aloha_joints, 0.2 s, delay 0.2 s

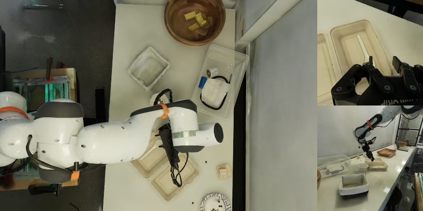R joints -10 42 6 -86 -13 92 -16, 531 -92 113, -60 -10 -80, -26 96 7, 51. Camera 528 -14 1133, 1 8 -100, 100 -6 0
[-0.183, 0.731, 0.111, -1.509, -0.233, 1.608, -0.286, 0.57]

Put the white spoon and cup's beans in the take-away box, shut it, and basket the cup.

[-0.245, 0.869, 0.109, -1.302, 0.002, 1.442, -0.066, 1.00]
